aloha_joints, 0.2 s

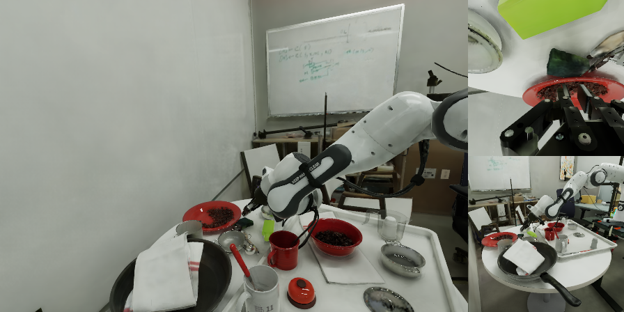R joints -16 78 9 -60 6 180 -18, 873 -170 69, 68 -6 -73, 9 100 1, 15. Camera 456 480 497, 56 -79 -24, -83 -56 -7
[-0.283, 1.365, 0.159, -1.046, 0.112, 3.146, -0.309, 0.18]

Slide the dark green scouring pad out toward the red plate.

[-0.299, 1.387, 0.178, -1.016, 0.094, 3.143, -0.334, 0.19]
